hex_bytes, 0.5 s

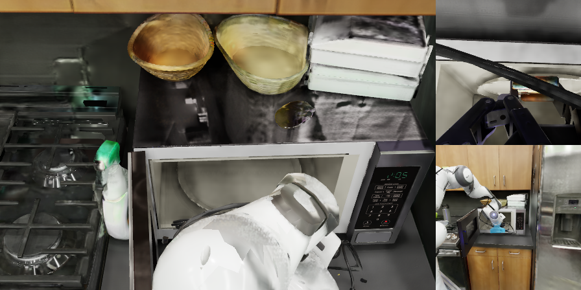R 112 833 577, -7 61 79, -100 0 -9, 43. Camera 953, 0 71 70, 100 -1 0

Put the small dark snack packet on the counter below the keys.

AC52086FE9237FE8D1F96
